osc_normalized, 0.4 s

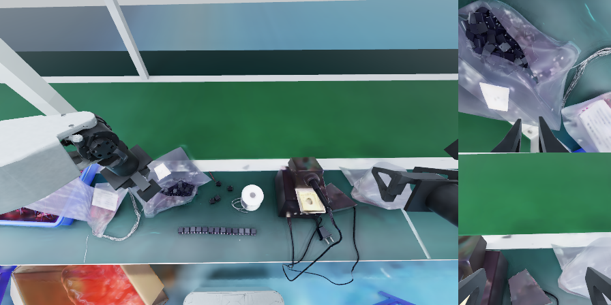R 472 -351 258, 83 -2 -56, -2 -100 -1, 89. L 507 266 150, 5 1 -100, -74 67 -3, 15. Camera 305 23 605, 54 0 -84, -1 -100 0

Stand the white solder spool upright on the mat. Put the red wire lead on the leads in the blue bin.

[-0.005, -0.040, 0.004, 0.005, 0.000, 0.000, -1.00, 0.138, -0.323, -0.012, -0.005, 0.030, -0.147, 0.63]
